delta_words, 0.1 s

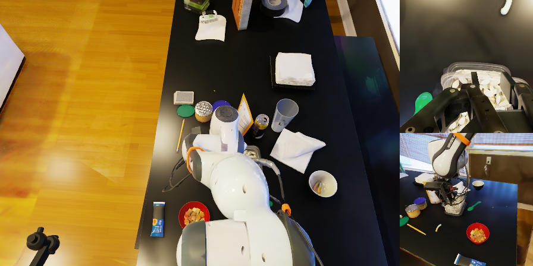R 71 1015 404, -2 100 -2, -12 2 99, 32. Camera 1138, 0 89 46, 100 0 0

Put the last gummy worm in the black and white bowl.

R left 41 down 12 away 17 tipaway 1 cw 5 tipright 1 open 1
